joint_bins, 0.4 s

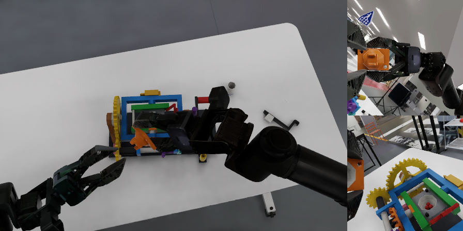R joints 137 -126 -129 -125 -169 -6 -47, 440 5 265, 31 75 -59, -54 -37 -76, 50. L joints -50 63 -86 -93 -5 -51 24, 394 62 271, 34 -92 20, -55 -36 -75, 34. Camera 149 -28 1099, 36 -7 -93, -18 -98 0

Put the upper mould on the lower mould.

128 128 128 128 128 128 128 100 126 115 130 131 128 135 128 95
